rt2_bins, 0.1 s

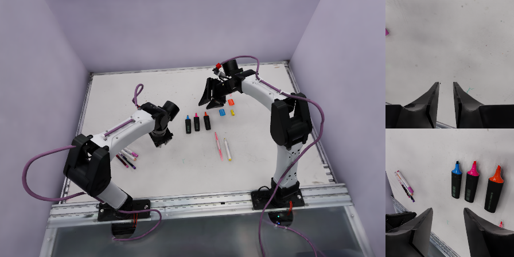R 405 -49 129, 23 67 -71, 4 -74 -68, 45. L 245 147 94, 25 19 -95, 49 -87 -5, 20. Camera -137 27 889, 48 -2 -87, -7 -100 -2

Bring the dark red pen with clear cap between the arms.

0 129 128 128 128 127 128 124 127 139 127 128 128 133 200
